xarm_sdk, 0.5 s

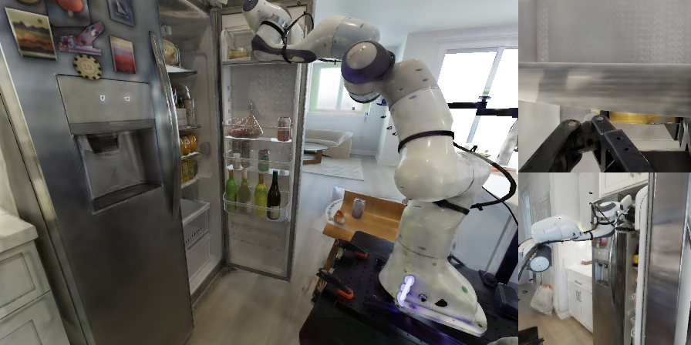R 698 -364 1487, 22 -92 -32, 97 24 0, 53. Camera 80 633 1254, 55 -78 -30, -81 -58 2
arm.set_servo_cartesian([698.2, -364.0, 1487.2, 179.3, 71.2, 102.9])
arm.set_gripper_position(509)

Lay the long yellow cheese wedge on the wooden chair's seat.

arm.set_servo_cartesian([691.4, -359.8, 1486.6, 179.2, 71.3, 102.0])
arm.set_gripper_position(34)
